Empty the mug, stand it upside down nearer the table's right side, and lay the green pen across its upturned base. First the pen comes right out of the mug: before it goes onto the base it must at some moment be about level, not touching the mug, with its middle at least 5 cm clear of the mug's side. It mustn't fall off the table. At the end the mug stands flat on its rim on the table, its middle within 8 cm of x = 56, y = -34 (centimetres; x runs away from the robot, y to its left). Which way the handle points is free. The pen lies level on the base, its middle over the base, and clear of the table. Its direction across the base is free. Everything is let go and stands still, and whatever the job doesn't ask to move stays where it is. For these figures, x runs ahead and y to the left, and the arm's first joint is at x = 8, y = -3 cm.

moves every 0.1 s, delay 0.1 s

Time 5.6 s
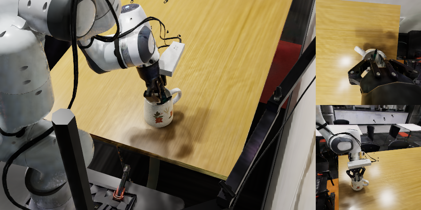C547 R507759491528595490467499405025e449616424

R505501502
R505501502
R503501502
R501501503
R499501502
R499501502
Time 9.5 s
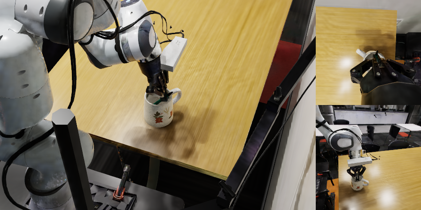C547 R510746491530595489464500407010e447614417

R509434518506501513490
R512462531508501517490
R516489539508501518490
R518511543506501517490
R520526546505502516490
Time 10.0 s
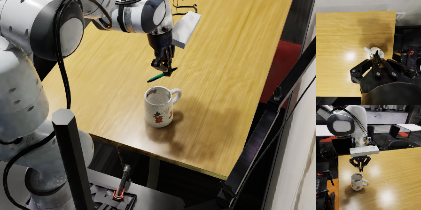C547 R511732498513599499460504408010e446613412

R521534548505502516490
R522537548505501515490
R524538547505501515490
R524539547506501515490
R522538547506501515490
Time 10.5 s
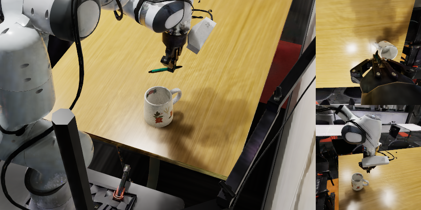C547 R515742512493600507454503411010e453619428

R520540547507501516490
R519541547508501516490
R519542546508501516490
R519544545509501516490
R519545544509502516490
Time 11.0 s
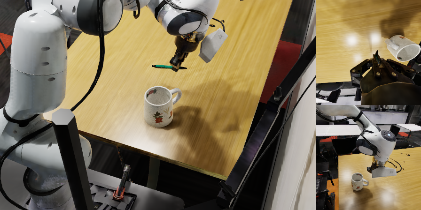C547 R519753525475596516449501414010e463629442

R518545543509502516490
R516545539509501515490
R515542534509501513490
R513538529508501511490
R511532525507500509490
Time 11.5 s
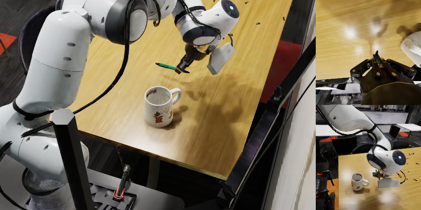C547 R522766535460589524445498416010e473641451

R510527521507500507490
R509523519507500506490
R508519515506499505490
R507518512505499504490
R506518510504499502490
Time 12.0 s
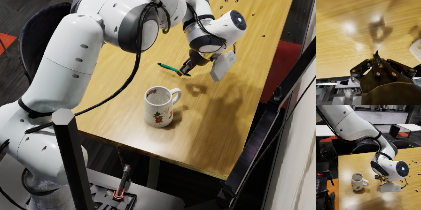C547 R523771539455585528444498417010e479649453

R505519509504499502490
R504520508504499502490
R505520507504499502490
R506518507504499501490
R506515507504499501490
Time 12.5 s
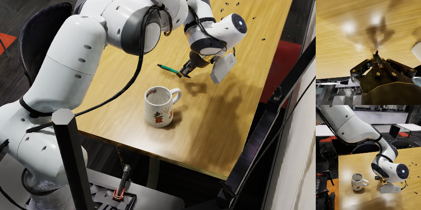C547 R523774539454585527444497417010e480651454

R506513507504499501490
R506512507504499501490
R506512507504499501490
R506512507504499501490
R505512505503499501490
